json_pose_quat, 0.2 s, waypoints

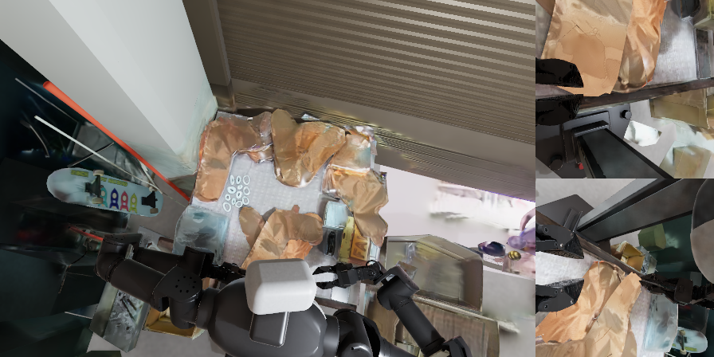R 130 -179 142, -28 71 -65, 93 36 0, 29. L 67 99 45, -6 -58 -81, -99 14 -2, 8. Camera 145 32 1368, 29 6 -96, 20 -98 0
{"right": {"position": [0.130, -0.179, 0.142], "rotation": [0.347, -0.512, -0.749, -0.237], "gripper": 0.029}, "left": {"position": [0.067, 0.099, 0.045], "rotation": [0.224, 0.623, -0.721, 0.207], "gripper": 0.008}}

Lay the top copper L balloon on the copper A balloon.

{"right": {"gripper": 0.030}, "left": {"position": [0.065, 0.097, 0.042], "rotation": [0.224, 0.622, -0.721, 0.208], "gripper": 0.000}}
